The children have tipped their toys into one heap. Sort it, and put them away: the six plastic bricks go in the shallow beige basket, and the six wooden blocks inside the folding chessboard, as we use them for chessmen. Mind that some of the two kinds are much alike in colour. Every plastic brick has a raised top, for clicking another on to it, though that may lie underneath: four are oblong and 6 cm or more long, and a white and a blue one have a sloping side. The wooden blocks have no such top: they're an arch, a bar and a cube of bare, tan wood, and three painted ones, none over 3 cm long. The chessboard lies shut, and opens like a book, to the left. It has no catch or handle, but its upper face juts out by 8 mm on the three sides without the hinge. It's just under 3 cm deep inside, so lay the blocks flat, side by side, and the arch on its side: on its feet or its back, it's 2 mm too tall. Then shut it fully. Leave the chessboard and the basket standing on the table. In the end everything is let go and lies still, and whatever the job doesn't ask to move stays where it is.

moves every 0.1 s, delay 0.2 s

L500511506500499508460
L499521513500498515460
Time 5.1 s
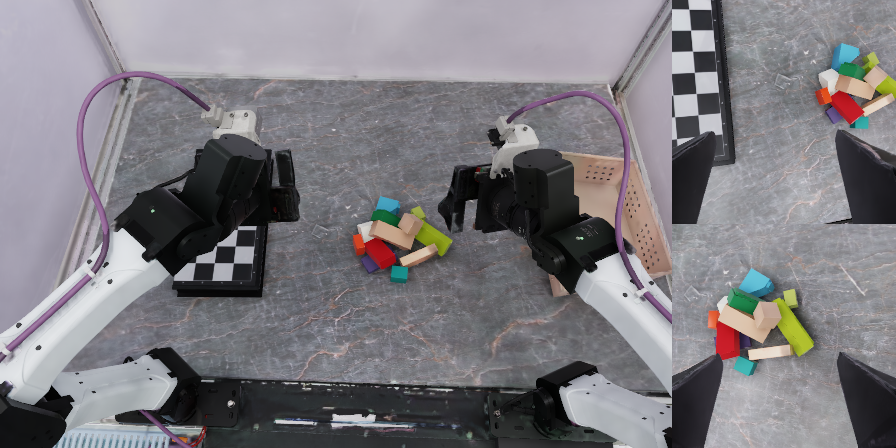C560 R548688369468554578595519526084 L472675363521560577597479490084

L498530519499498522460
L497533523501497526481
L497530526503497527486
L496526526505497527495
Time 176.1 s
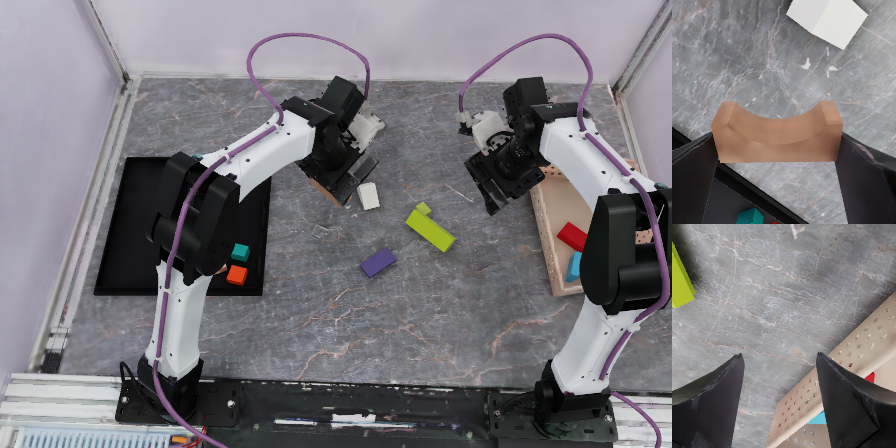C560 R569717386486596525582497558053 L493720397521594528572504431078

R455495525508510504500 L458509500496502502490
R461495524508508503500 L464508500496501502490
R459495525508509504500 L462509499496501502490
R460494526509510504500 L462509499496502501490
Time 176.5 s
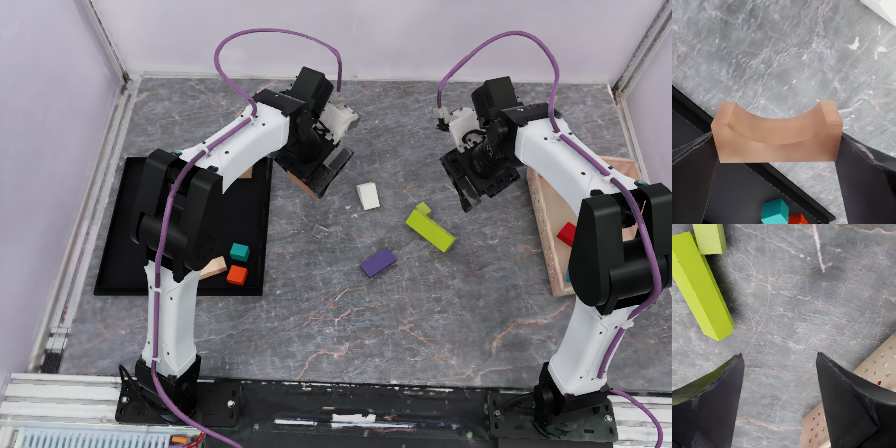C560 R558717388486595528585497553053 L482720400521594528574504433078

R454494527509511504500 L458511499495502501490
R460494524509508504500 L464510498496502501490
R458495524508508504500 L463511498495502501490
R459496525508510504500 L464513496495503501490
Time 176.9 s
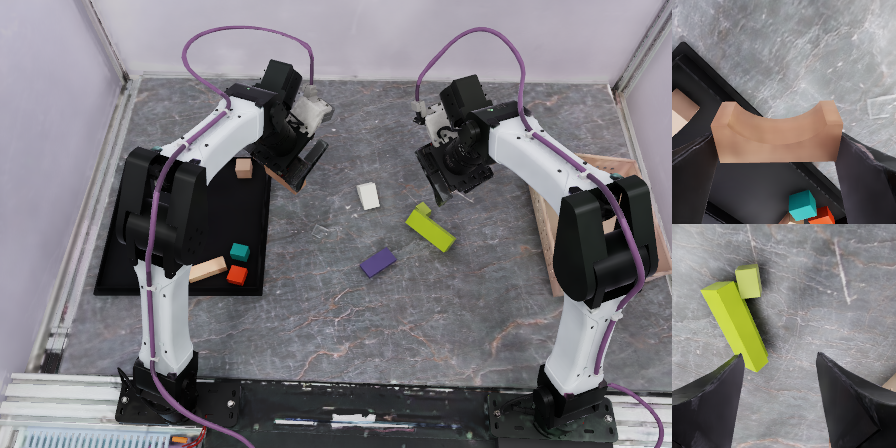C560 R547717391486594532588497547053 L470720404520594528576503435078

R453495528509511504500 L460514497494503501490
R459496523509508504500 L466514496494502501490
R458497521508508504500 L465518496494502501490
R458496523509509504500 L467521498494502501490
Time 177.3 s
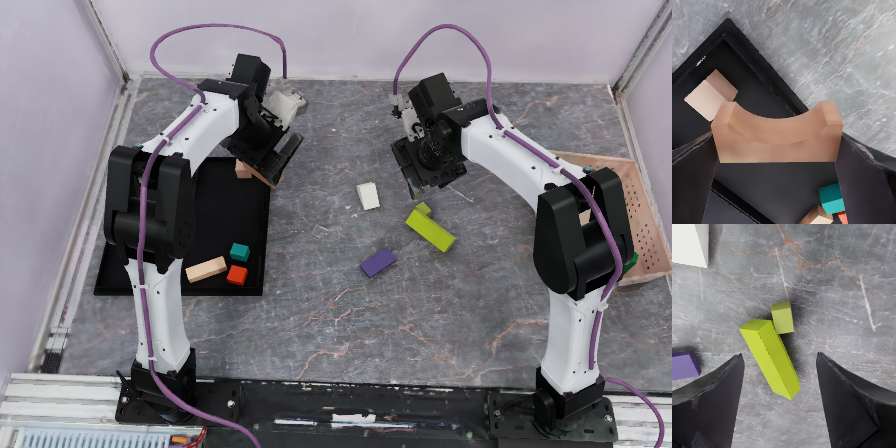C560 R536718395486592536591497542053 L459720407520594529578503437078

R455496527509510504500 L467523499494503500490
R459497523509509504500 L469525499493502500490
R466502519508508504500 L479530498493503500490
R474503517507508503500 L490532496493504500490
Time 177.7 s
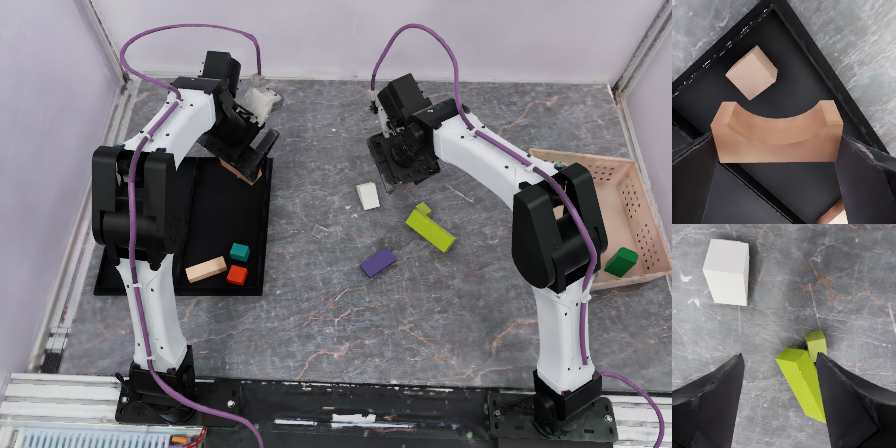C560 R525719398486591540593498537053 L448721409519594529580503439078

R477503519507507503500 L497532495494504500490
R477502520508506503500 L499530495495504500490
R479501518508505503500 L498530496495503500490
R481499517508504503500 L497531494495503500490
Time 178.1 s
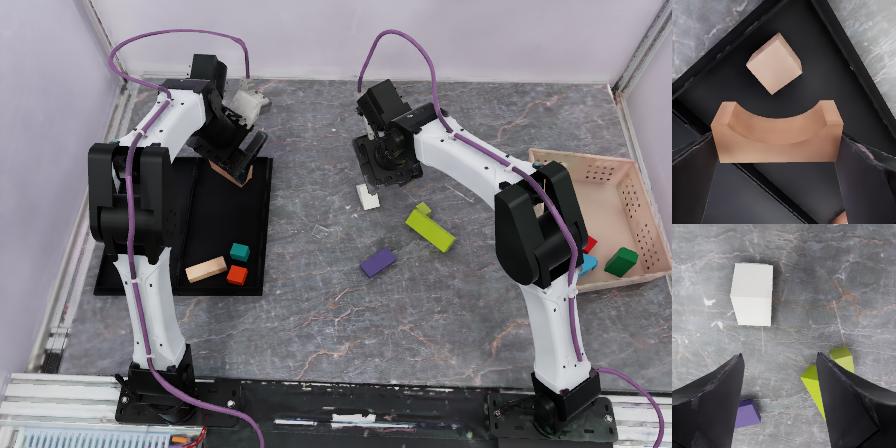C560 R519722399488590542595498532053 L444724410519594527580502440078

R482498517507504503500 L496533493494502500490
R482497517507503504500 L496533492494502500490
R481497517507503504500 L496533492494502500490
R482497515507503503500 L497532491494503500490
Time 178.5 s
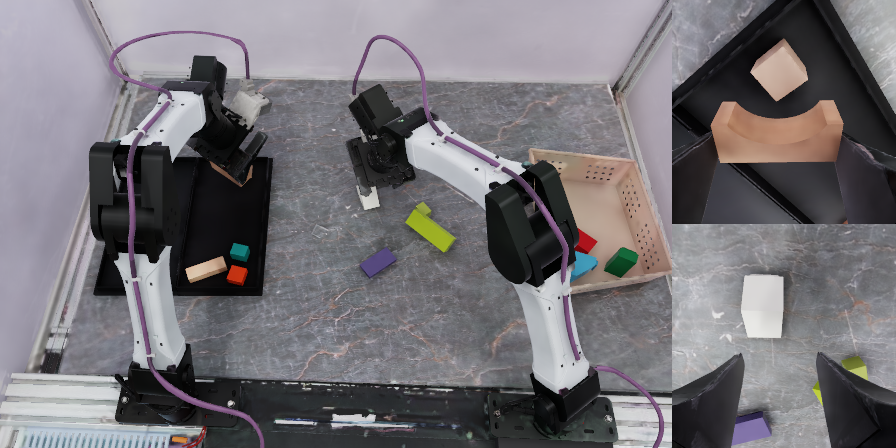C560 R516725400489590543596498530053 L444726411519594528580502439078

R484496515507502503500 L498530491494503500490
R486495514507502502500 L498528490494503500490
R489494514506502502500 L499527490494503499490
R490494514506502502500 L499527490494503499490
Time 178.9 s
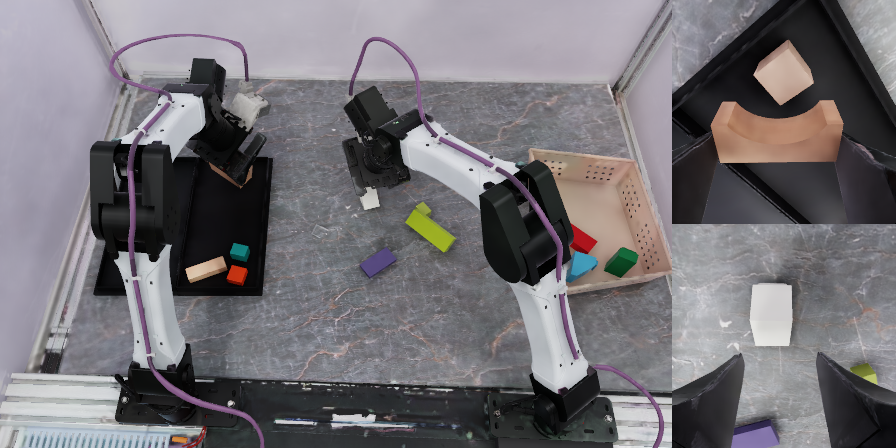C560 R514726401489589544596498528053 L443727412519594528580502440078

R490493513506501502500 L499526490494502500490
R490494513506501502500 L499524490494502500490
R491494511505501502500 L500515493496501500490
R493496508504501502500 L500504498
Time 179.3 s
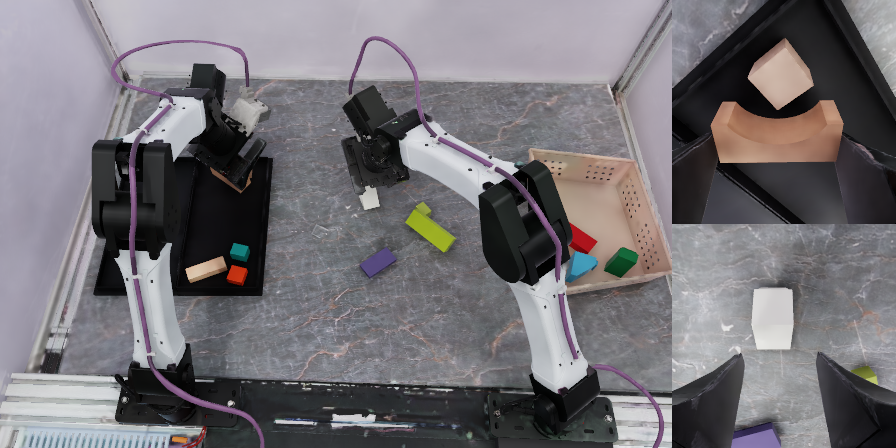C560 R514725402489588545596498528053 L443732410519595525579500439078

R496498504 L500498501
L500498501
L500498501
L500498501
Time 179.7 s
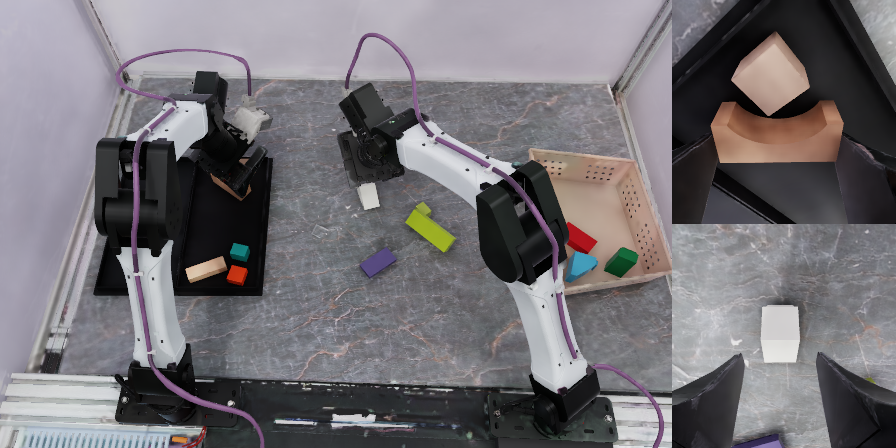C560 R511724405487586550596499527053 L443734409519596522578499438078

R501501499 L500498501
R501501498 L500498501
R501501499 L500498501
R501501499 L500498501
R501501499 L500498501
R501501499 L500498501
R501501499 L500498501
L500498501
R501501499 L500498501
R501501499
R501501499
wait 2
R501510498 L500499501500500500514
R501520498 L500498501500500500506
R501526499 L500483501501500500506
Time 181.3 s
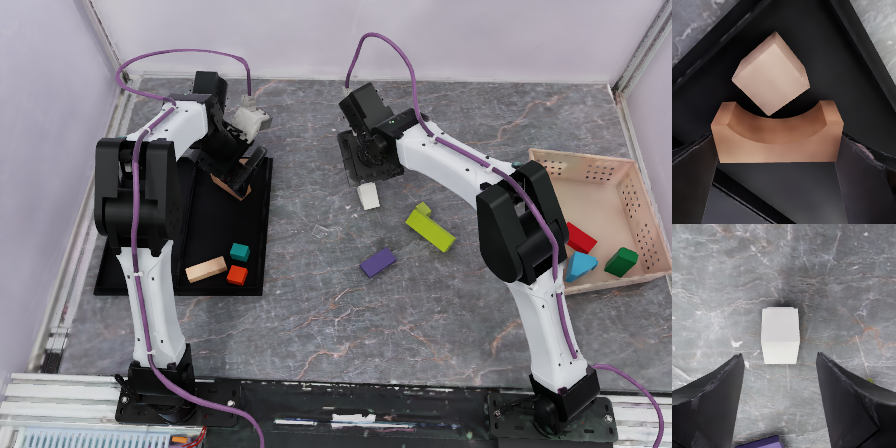C560 R511724405487586550596499527053 L443734409519596522578498438078

R500529499 L500472500
R499523500 L500469500
R499517501 L500463499
R499512501 L500464496
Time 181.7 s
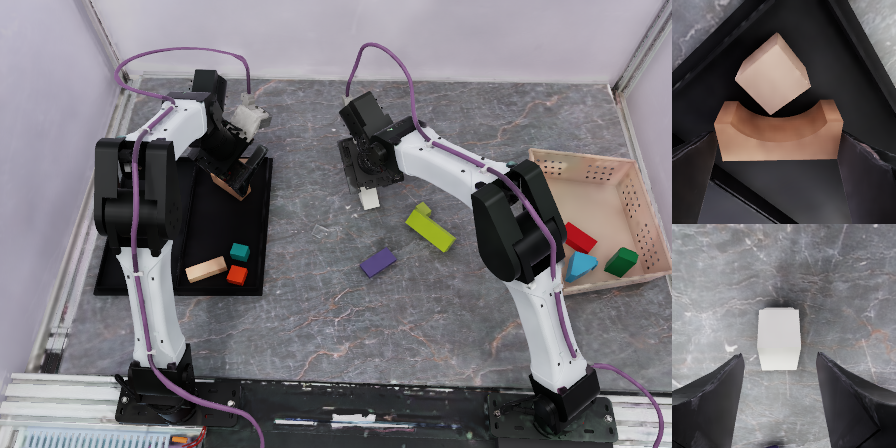C560 R512730404488587549596498527053 L443733410520595523579499438083

R499510501 L500467494
R500510500 L500472492
R500511499 L500476491497500501500
R501511499 L500479491497500501500
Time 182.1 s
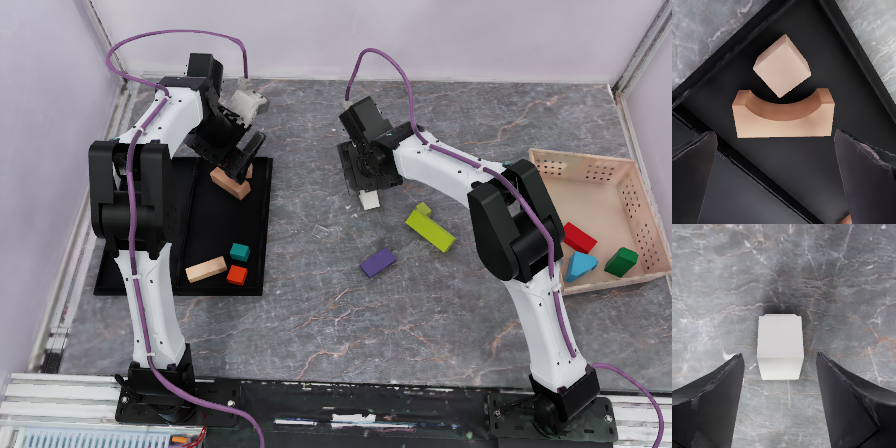C560 R511732405488586550596499527053 L443725411520595525579500438083

R501511499 L500480492
R501511498 L500480493
R501511498 L500481493
R501510498 L500481494
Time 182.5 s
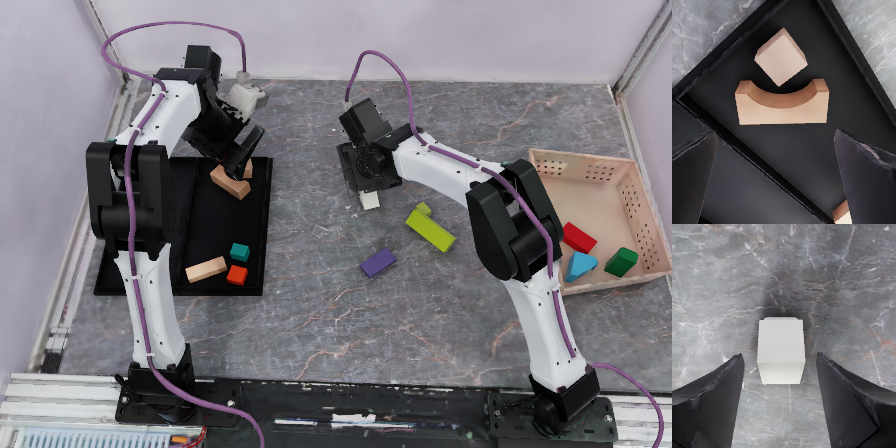C560 R511733405487586550596499527053 L443721411520595524579499438083

R501509498 L500484494
R502508498 L500487493
R502508498 L500489494
R502508498 L500490494
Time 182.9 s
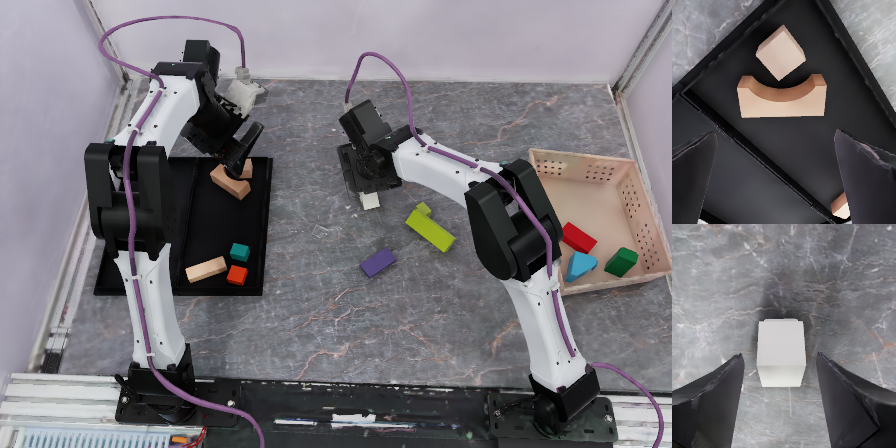C560 R511734405487586550596499527053 L443718411520595524579499438083

R501507498 L500489495
R500503499 L500489495
L500490496
L500492497
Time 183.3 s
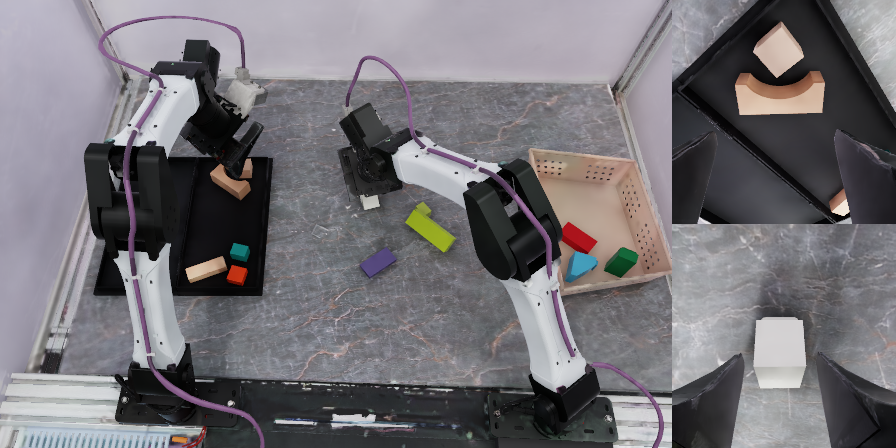C560 R512735404488586549596498527053 L443718410520595523578498438083

L500496498
hold
L500503500
L500503501
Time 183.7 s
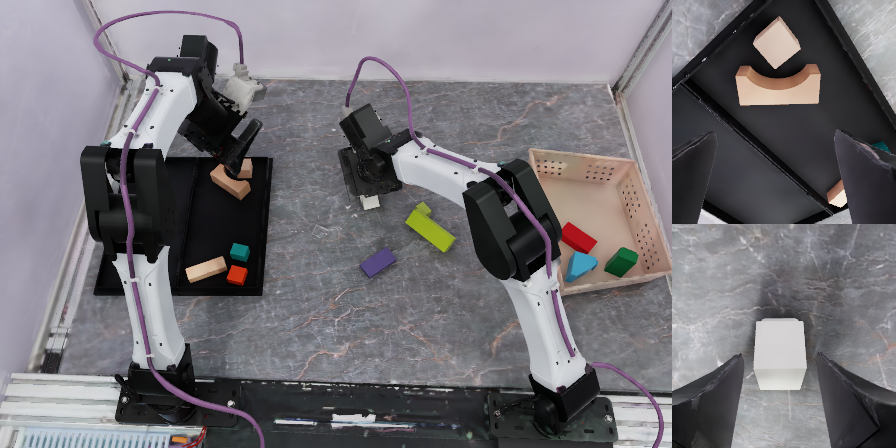C560 R512736405488586549596499527053 L443715409520595523579499438083

L500503501
L500503501
L500503501
L500503501
L499503501
L499503501
L499503501
L500502501
L500502501
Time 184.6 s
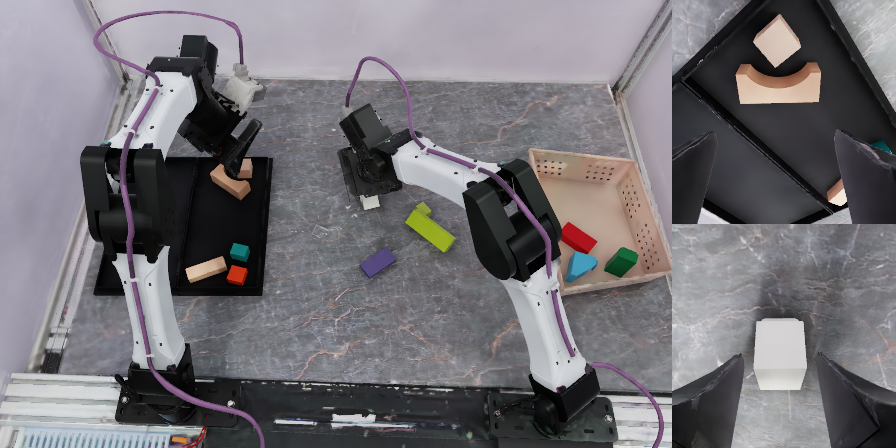C560 R512736405488586549596499527053 L442715409519595523579499438083

L500502501
L500502501
L500502501
L501502501
R500499500500500499460 L501502501
R500500500500500499460 L501502501
R500500500500500499460 L500502501
R500499500500500499469 L500502501
R500500500500500499469
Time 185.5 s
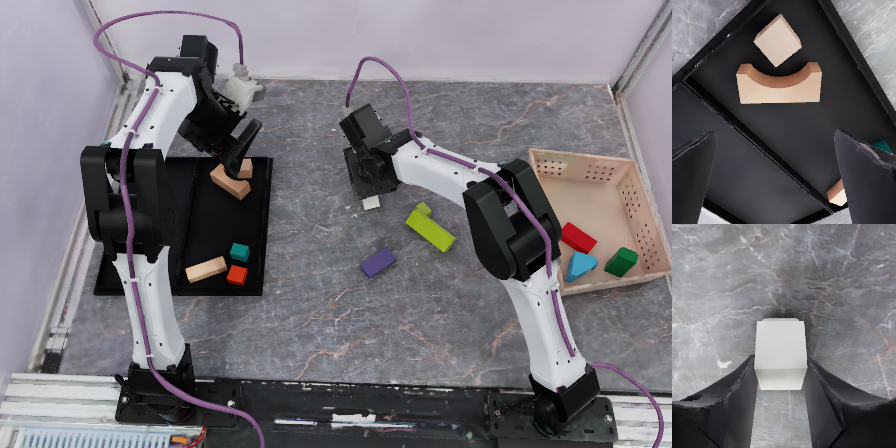C560 R512736404488586549596499527031 L442715409519595523579499438083

R500500500500500499469
hold
hold
hold
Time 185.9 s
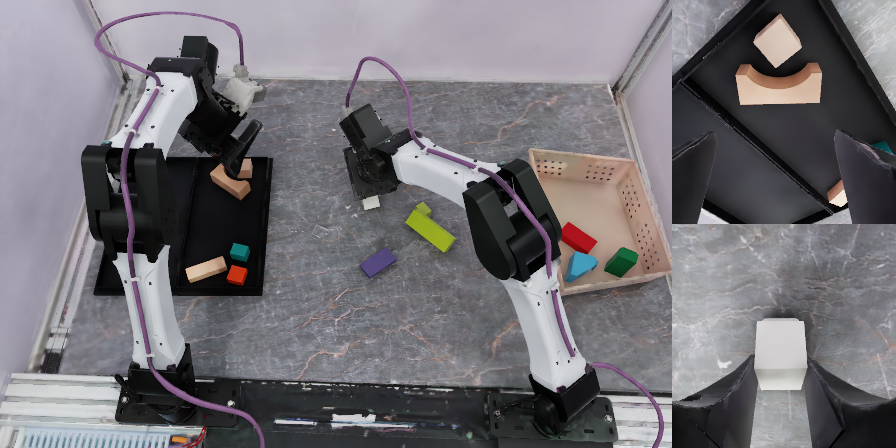C560 R512736404488586549596498527031 L442715409519595523579499438083

hold
R501487500
R501475500
R514464499498502500490
R526454499497503501490
R538455497496505501490
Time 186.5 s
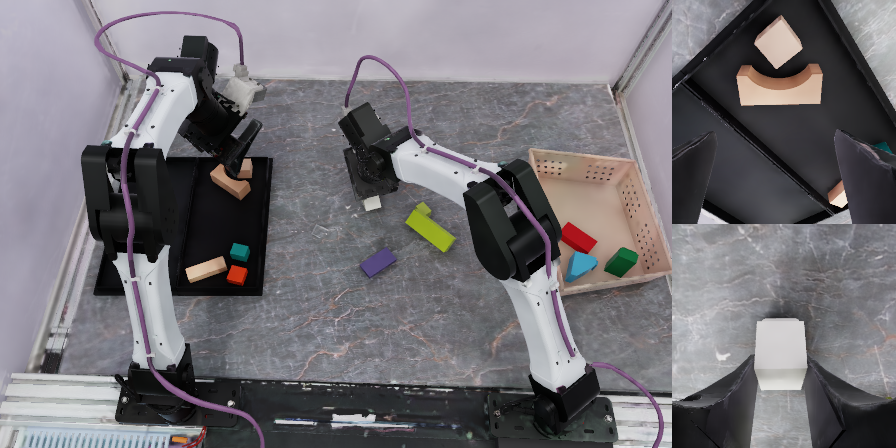C560 R512734403489588547596497527031 L442715409519595523579499438083

R545452497497505503490
R547453499498505504490
R547461495497504504490
R547472489495503502490
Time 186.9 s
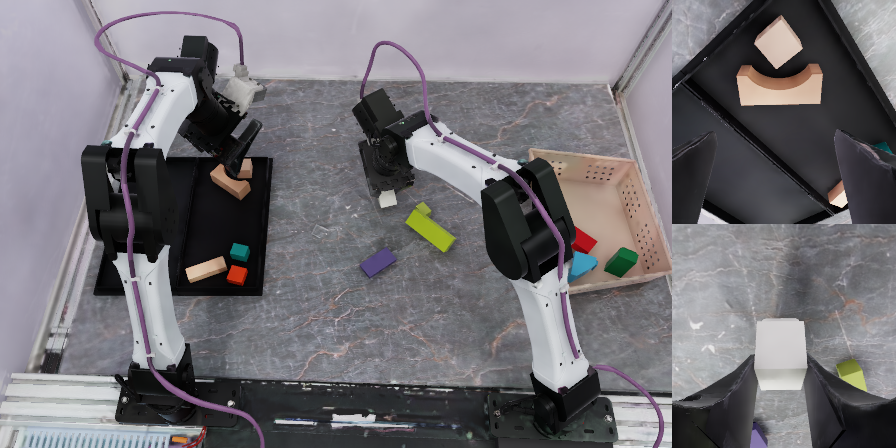C560 R521727401494590542597496523031 L442715409519595523579499438083

R547481485493502501490
R548485485493502501490
R549484485494503502490
R548482486495503502490
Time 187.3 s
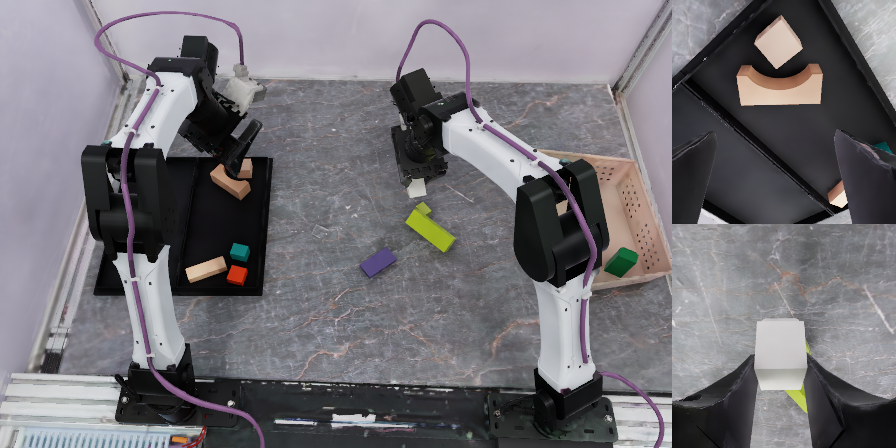C560 R537719400496593537599498517031 L442715409519595523579499438083

R548481486495503502490
R547482487495502502490
R547485485495502502490
R548487484494502502490
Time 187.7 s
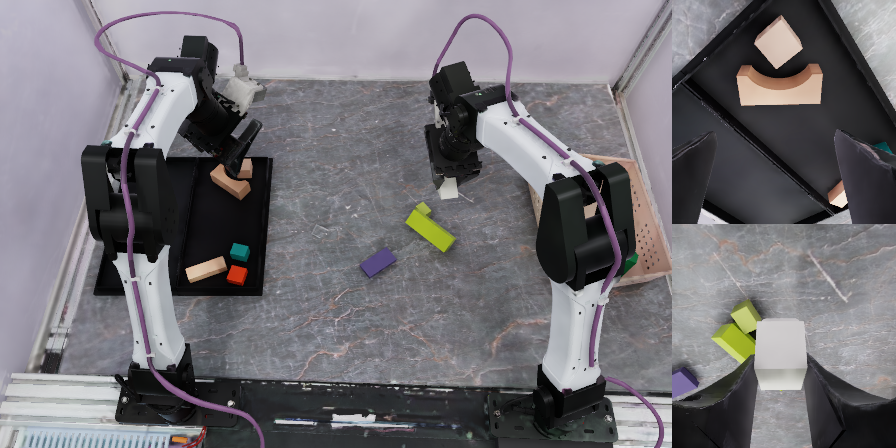C560 R550717397498595532599498512031 L442715409519595523579499438083

R548488483494502502490
R546487484495502502490
R546489484495502502490
R546490483495501502490
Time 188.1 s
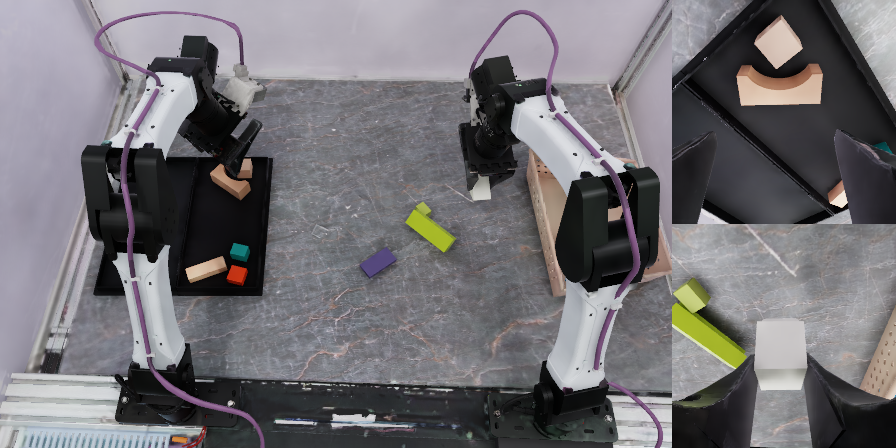C560 R564714394499597526600499507031 L442715409519595523579499438083

R546490483495501502490
R546491483494501502490
R546491483495502502490
R545491484495502502490
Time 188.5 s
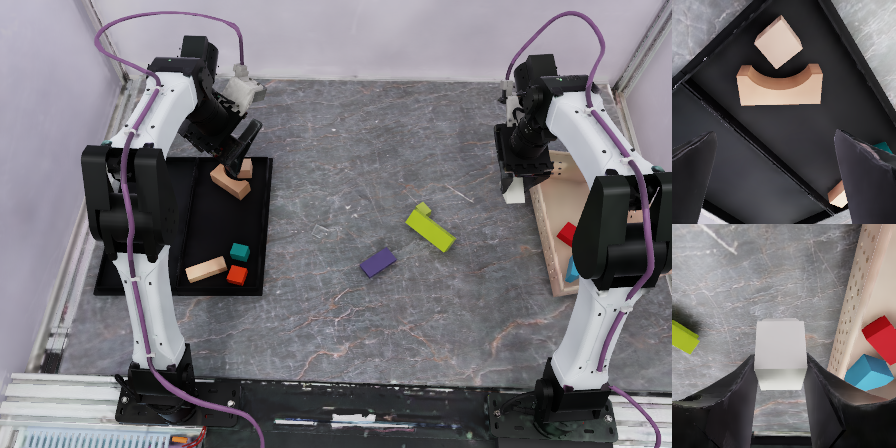C560 R579714391501598520600498503031 L442715409519595523579499438083

R545491487496502502490
R545492489496502502490
R544493491497502502490
R544499491496502502490
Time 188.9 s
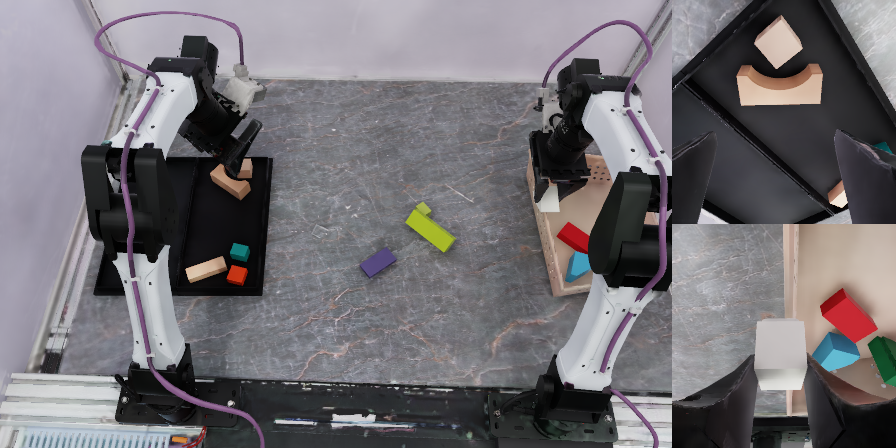C560 R594713386502599512600498498031 L442715409519595523579499438083

R544505490494501502490
R544508490493501502490
R544511490493502502490
R544513490494502502490
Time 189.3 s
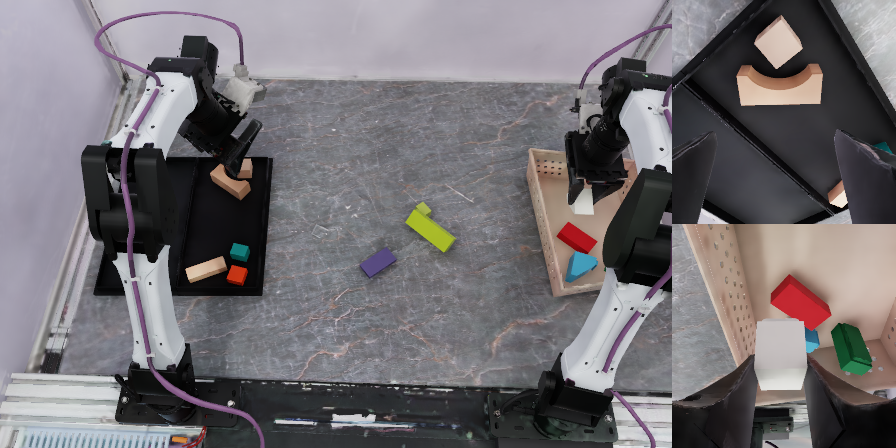C560 R608712383503600509600497494031 L442715409519595523579499438083

R542514490494502502490
R539521491494502501490
R533525492495502501490
R527527493495502500490
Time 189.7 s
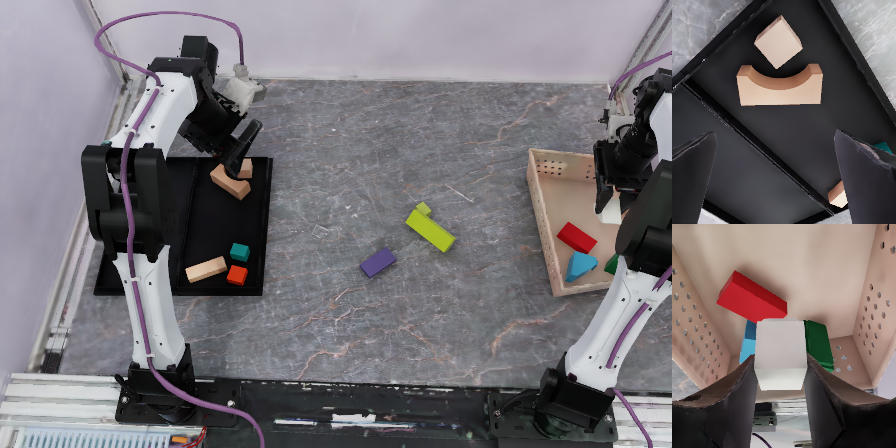C560 R621717381502600502599498490031 L442715409519595523579499438083

R522523496497502500490
R515522499
R511520501
R507518501
